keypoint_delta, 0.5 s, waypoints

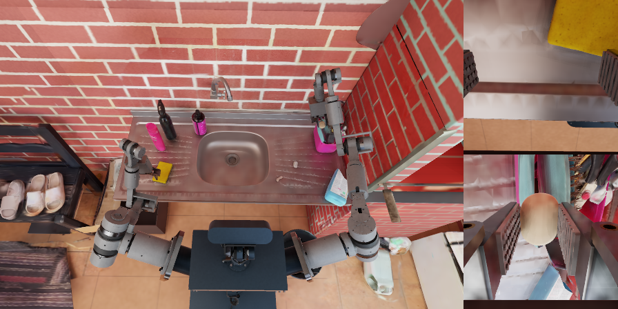R 461 1047 751, 35 94 1, 94 -35 0, 27. L -407 1188 511, 1 100 -1, 100 -1 1, 81. Camera 1246, 1 88 48, 100 -1 0

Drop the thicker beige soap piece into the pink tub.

R585534488519495487507493471 L501502499
